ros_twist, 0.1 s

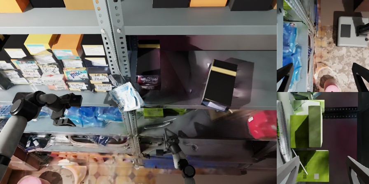R 558 -140 -258, 88 47 -2, 2 -1 100, 71. L 467 274 81, 2 -44 -90, -100 -5 0, 89. Base. Camera 86 -53 816, 57 7 -82, 7 -100 -4

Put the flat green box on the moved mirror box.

right_twist: {linear: {x: 0.037, y: 0.071, z: -0.054}, angular: {x: -0.01, y: 0.01, z: -0.08}}
right_gripper: {position: 0.071}
left_twist: {linear: {x: 0.000, y: 0.000, z: 0.000}, angular: {x: 0.00, y: 0.00, z: 0.00}}
left_gripper: {position: 0.089}
cmd_vel: {linear: {x: 0.000, y: 0.000}, angular: {z: 0.00}}
